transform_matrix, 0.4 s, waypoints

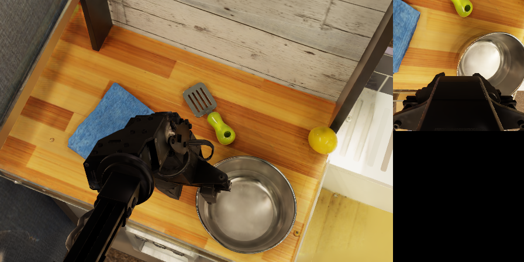R 243 -13 70, 3 -24 -97, 16 -96 24, 33. Camera 73 -84 768, 32 12 -94, 36 -93 0
matrix: 0.987 0.159 0.031 0.243 0.162 -0.957 -0.242 -0.013 -0.009 0.243 -0.970 0.070; gripper: 0.033

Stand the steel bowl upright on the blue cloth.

matrix: 0.988 0.149 0.037 0.248 0.153 -0.959 -0.238 -0.022 0.001 0.241 -0.971 0.036; gripper: 0.031
